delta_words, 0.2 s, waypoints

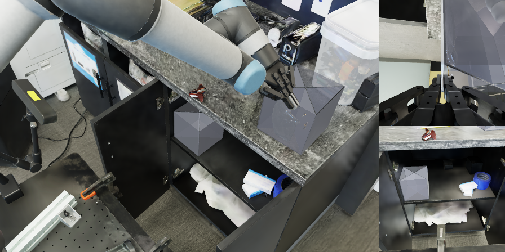R 258 621 654, 58 62 -53, 68 1 74, 3. Camera 1179, 0 74 68, 100 0 0

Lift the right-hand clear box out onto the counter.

R down 15 close 3
